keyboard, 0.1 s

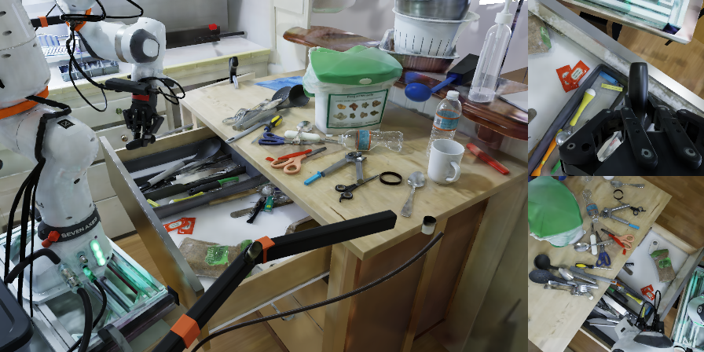R -368 566 1083, -16 93 -34, -91 0 41, 25. Camera 594, 0 54 84, 100 0 0

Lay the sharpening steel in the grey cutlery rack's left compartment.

> a3 f8 w11 i1 e3 x24
